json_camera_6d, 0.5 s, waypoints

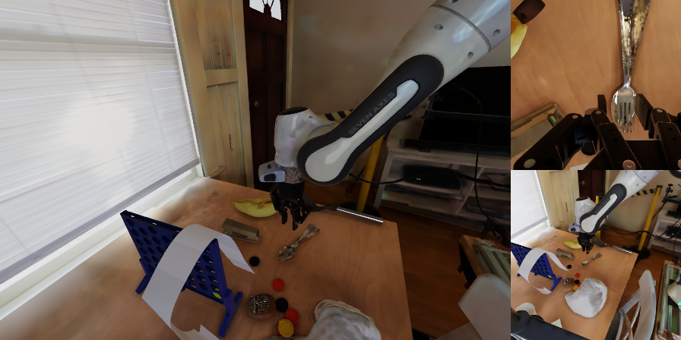R 107 165 621, 6 88 47, 70 30 -65, 37. Camera 532, -5 -88 -47
{"arm": {"position": [0.107, 0.165, 0.621], "rotation": [0.711, -0.368, 0.599, 0.700, 0.295, -0.650], "gripper": 0.037}}

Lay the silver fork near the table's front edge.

{"arm": {"position": [0.122, 0.162, 0.612], "rotation": [0.637, -0.393, 0.663, 0.769, 0.260, -0.584], "gripper": 0.036}}
